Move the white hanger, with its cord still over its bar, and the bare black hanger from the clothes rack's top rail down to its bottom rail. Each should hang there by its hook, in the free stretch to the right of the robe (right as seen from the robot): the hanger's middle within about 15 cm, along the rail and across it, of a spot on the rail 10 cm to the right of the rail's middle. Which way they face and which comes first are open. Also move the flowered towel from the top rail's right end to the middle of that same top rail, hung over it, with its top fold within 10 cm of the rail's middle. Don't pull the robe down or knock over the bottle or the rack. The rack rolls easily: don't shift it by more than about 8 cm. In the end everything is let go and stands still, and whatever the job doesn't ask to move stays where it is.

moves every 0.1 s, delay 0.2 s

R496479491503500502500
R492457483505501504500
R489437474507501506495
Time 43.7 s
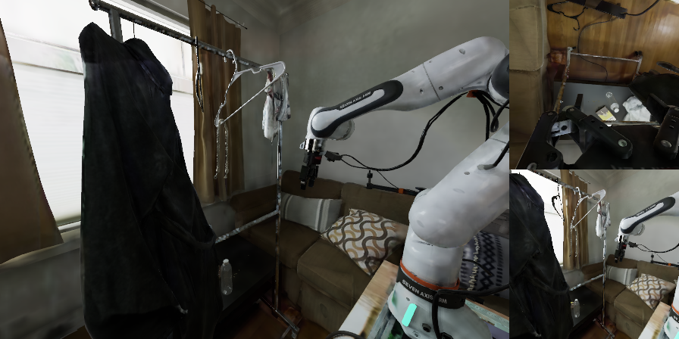C511 R557563432486599496439488422088e639474340

R488423468508502507495
R489419465509503508494
R490420464508503508500
R490423464508503508500
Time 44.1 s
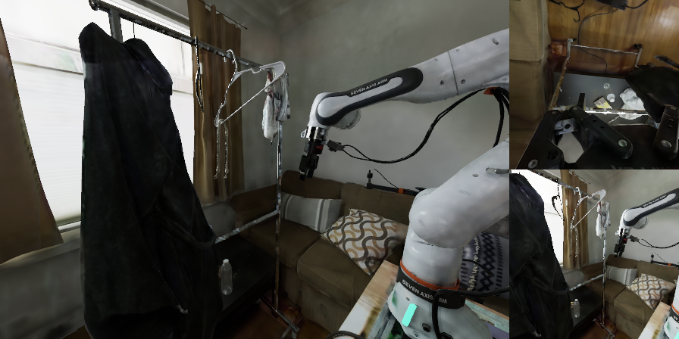C511 R554547427482598503440491421083e644477333

R489425466507503508500
R488426467507503508495
R488426467506502507495
R488426467506502507494
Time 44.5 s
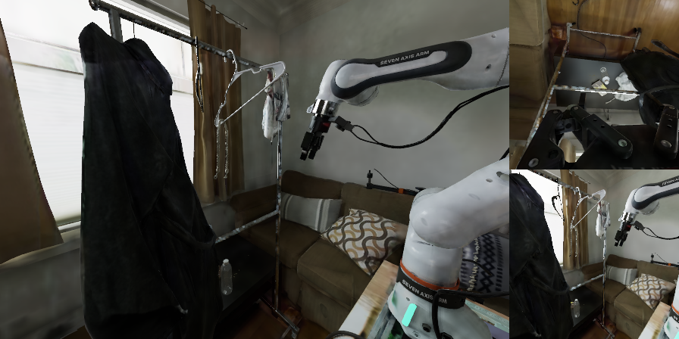C511 R551525417474596513439494421081e651483325

R488426467506502507500
R487426468506502507495
R487426468506502507500
R487426468506502507495
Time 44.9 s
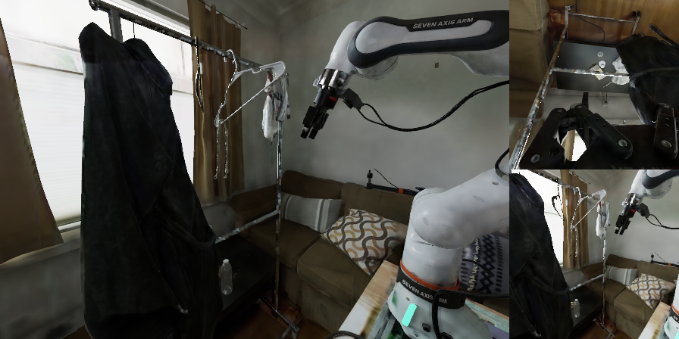C511 R547503409467592521438496421074e654486321

R487426468506502507500
R487426468506503506500
R486426469506503506500
R486426471506503506495
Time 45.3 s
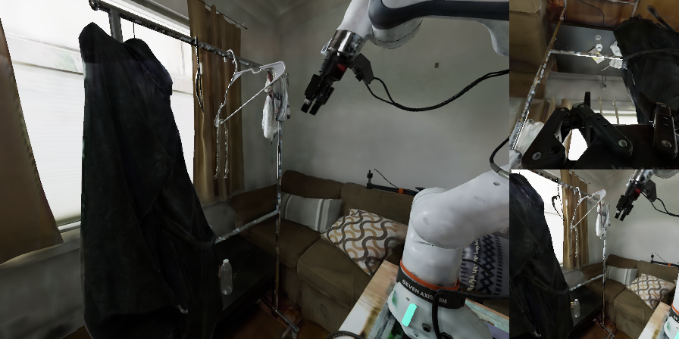C511 R544482399460587530438498422069e654487319

R485425474506503506495
R486425477507503505494
R486424478507504505500
R490445488505504502500
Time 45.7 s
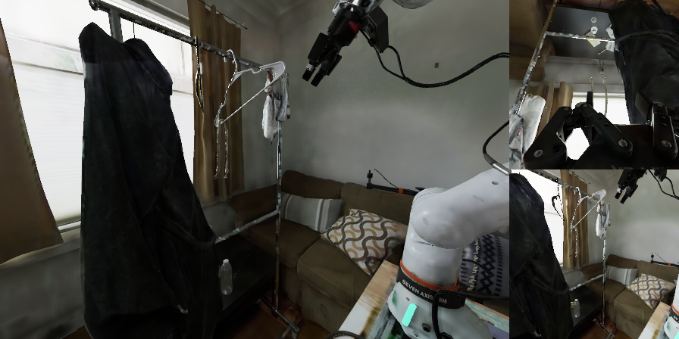C511 R541461388453580536437498422064e651485319

R493466497502503500500
R496484505501503499500
R498492508500503498500
R500495506500503498500
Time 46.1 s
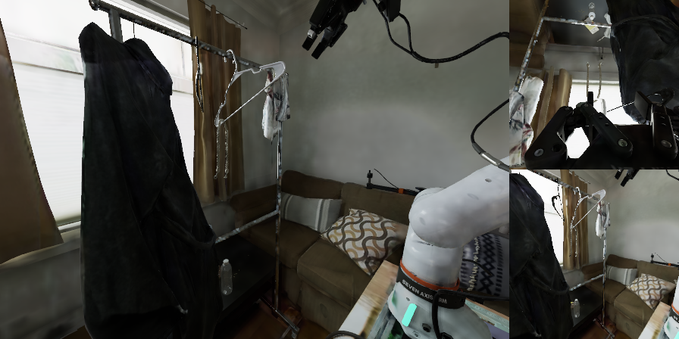C511 R538446382449576540437499422062e647483321

R501495504500503498500
R501496503
R501497502
hold
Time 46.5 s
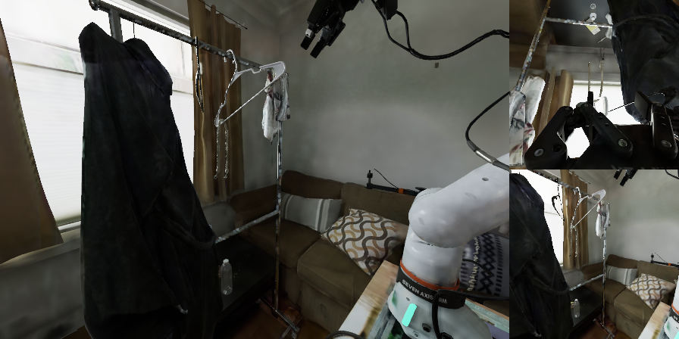C511 R538445384451577541436500423062e645481322

hold
hold
hold
hold
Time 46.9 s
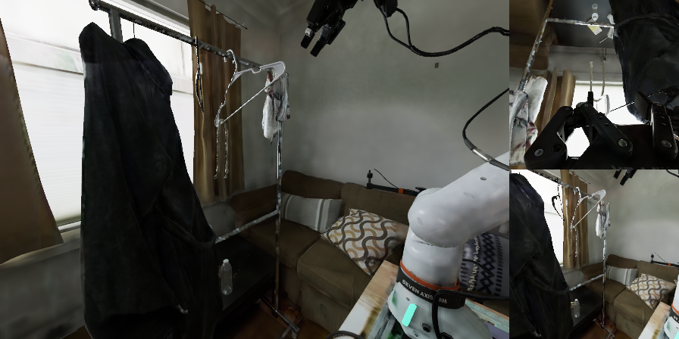C511 R538444384452577542435500424062e643481322

R490506508497500498492
R479511518495501495492
R473513523493501493495
R467514529492501492494
R464514531492500492494
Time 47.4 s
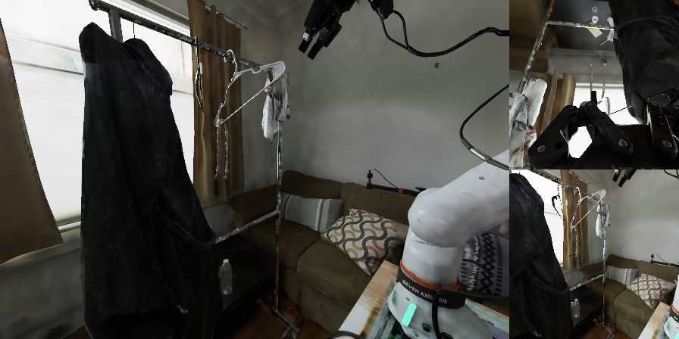C511 R536446386454579540434500425054e641480324

R471509524494500494494
R475507520496500496494
R478506515497500497494
R480506513498499499488
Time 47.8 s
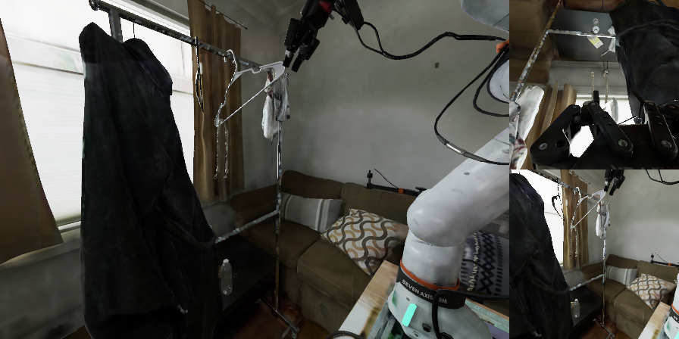C511 R526452395461585535433500425048e632475333

R481506512499499499494
R486504508500499500495
R490501504
R493498501
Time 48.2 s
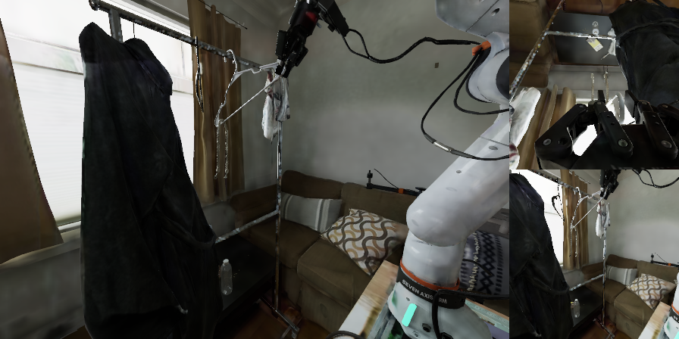C511 R521455400464587532433500425035e627473337

R495496499502500502464
R496496499502500502464
R495497499502500502467
R496498500501500501478
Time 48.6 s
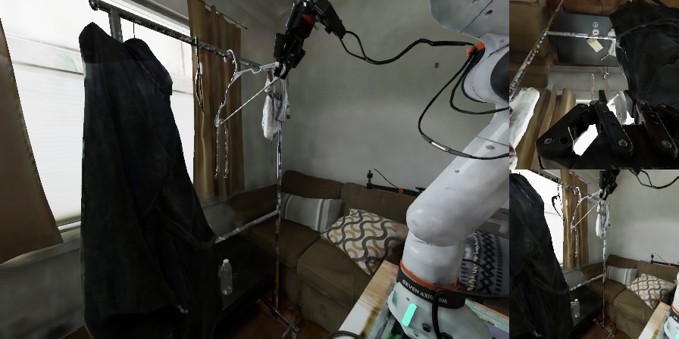C511 R520455400464588532434500425027e626473339

R498499500501500501488
R499500501501500501494
R499500501500500501494
R500501501500500500494
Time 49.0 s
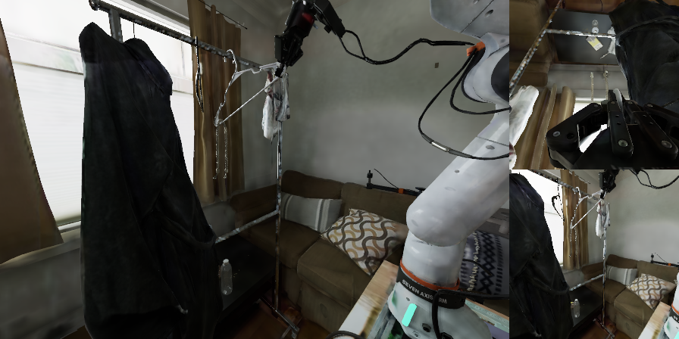C511 R519454400463587533434500425006e626473338

hold
hold
hold
hold
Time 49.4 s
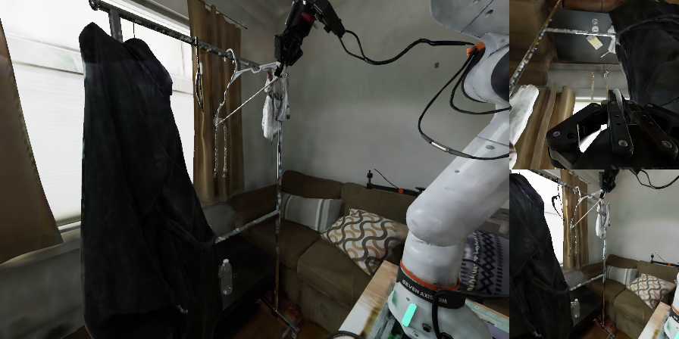C511 R519454400463587533434500425006e626473338

R498494502502500502494
R495487504504500504494
R494481506505500505494
R494479507506500505494
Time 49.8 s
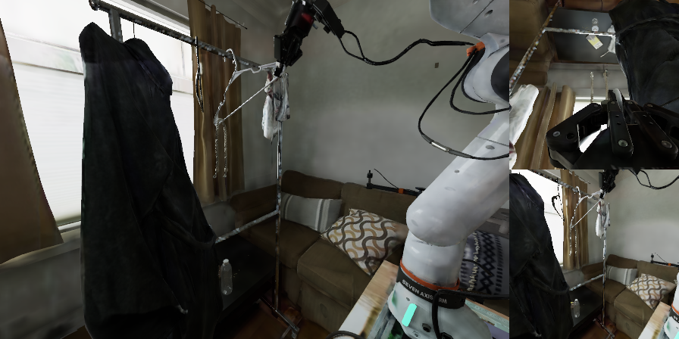C511 R518454401462586533434500425006e626473338

R496483504504500504494
R498488502502500502494
R500492500
R500494500
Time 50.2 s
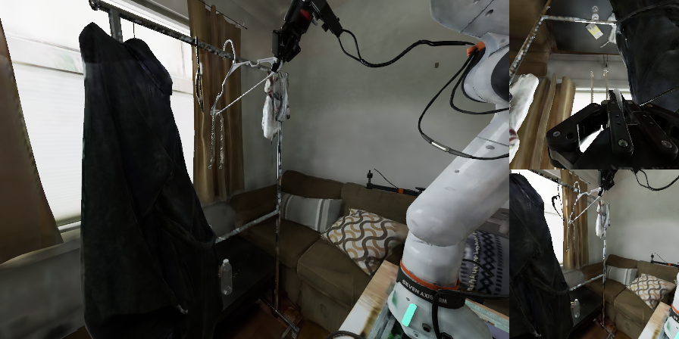C511 R516450402458583537434500425006e626473338

R500494500
R500495500
R500496500
R499498500
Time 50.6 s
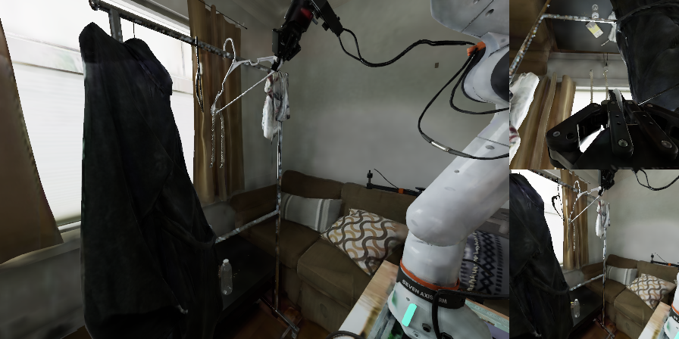C511 R516449402458582538433500425006e626473338

hold
hold
hold
R502501499
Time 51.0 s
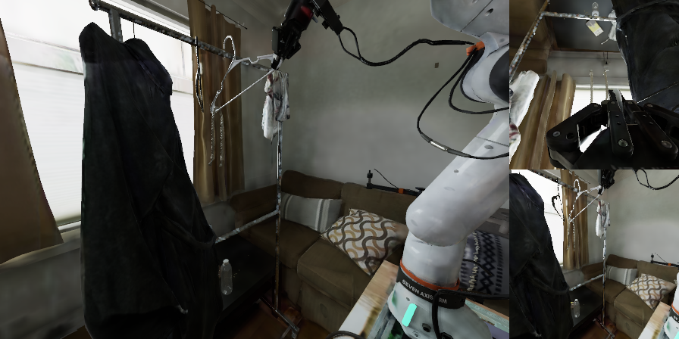C511 R516448403457582538434500425006e625473339

R502501499
R502500499
hold
hold
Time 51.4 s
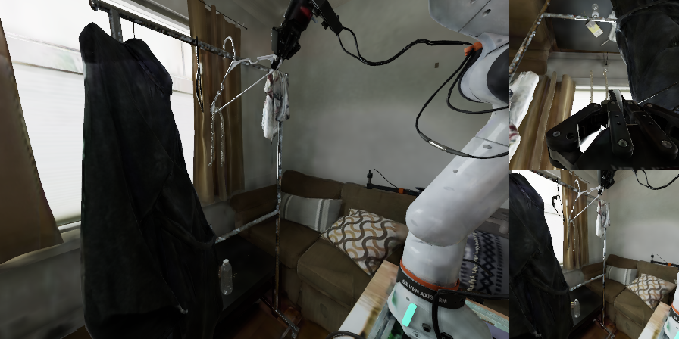C511 R516448403458582538434500425006e625473339

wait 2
R511499490
R522498479499500499494
R531497471498500498494
R535500464497501498494
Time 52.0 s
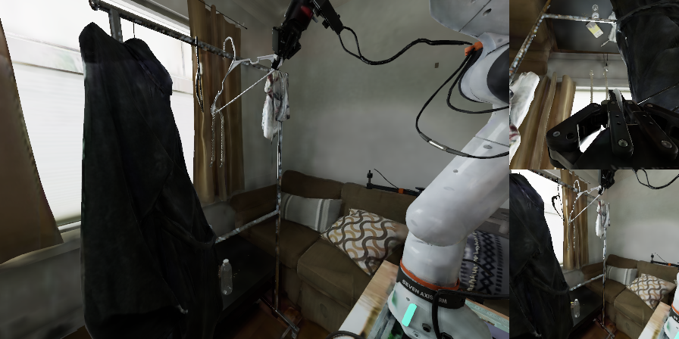C511 R517448402458583537434500425006e625473339

R536505461495502497494
R529508466494502498494
R521519467492505497494
R515529467490507496494
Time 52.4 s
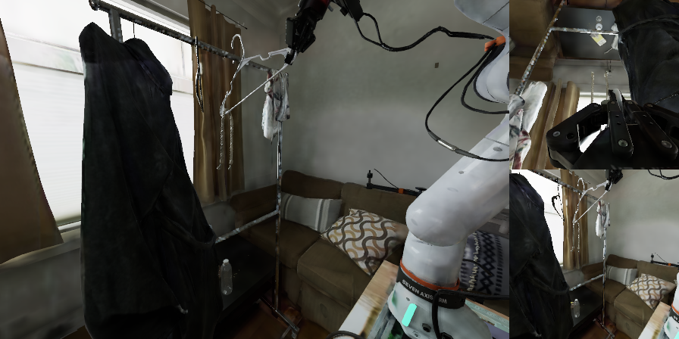C511 R527447393463585538432502427006e629474334

R510533470490508496494
R507539471489509495494
R506543471488510495494
R506542473489510495494
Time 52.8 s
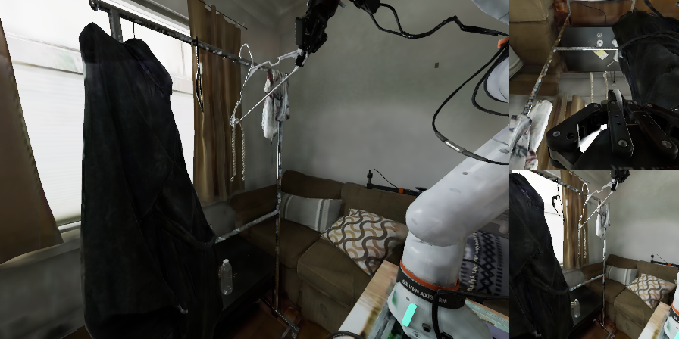C511 R533453385471589534426501433006e631475331

R504546476489510495494
R503549479490510495494
R502548482491509496494
R501550486492509497494
